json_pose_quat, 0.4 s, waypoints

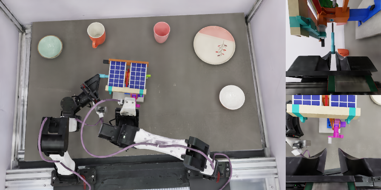R 239 40 161, 76 -11 -64, -13 -99 1, 40. L 423 170 140, 60 -80 0, 1 1 -100, 14. Camera -14 -11 1441, 26 -1 -97, -5 -100 0
{"right": {"position": [0.239, 0.040, 0.161], "rotation": [0.034, 0.903, -0.057, 0.425], "gripper": 0.040}, "left": {"position": [0.423, 0.170, 0.140], "rotation": [0.229, -0.221, 0.672, -0.669], "gripper": 0.014}}

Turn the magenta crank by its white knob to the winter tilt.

{"right": {"position": [0.253, 0.052, 0.150], "rotation": [0.026, 0.899, -0.051, 0.433]}, "left": {"position": [0.423, 0.170, 0.141], "rotation": [0.230, -0.223, 0.670, -0.670], "gripper": 0.000}}
